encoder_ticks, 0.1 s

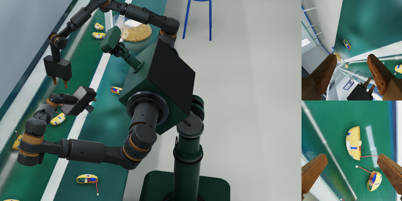R joints 60 85 137 67 123 -60 -25, 696 -222 99, 1 -1 -100, -95 30 -2, 61. L joints -72 67 31 -109 15 -31 13, 456 15 187, -25 -73 -63, 63 38 -68, 36. Base. Camera -48 1417 1331, 13 -78 -61, -99 -16 0
2732,3014,3605,2805,3444,1364,1760,61,1225,2814,2405,806,2224,1696,2193,36,0,0,2048

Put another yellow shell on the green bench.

2721,3028,3613,2771,3461,1352,1726,60,1225,2814,2405,806,2224,1696,2193,36,0,0,2048
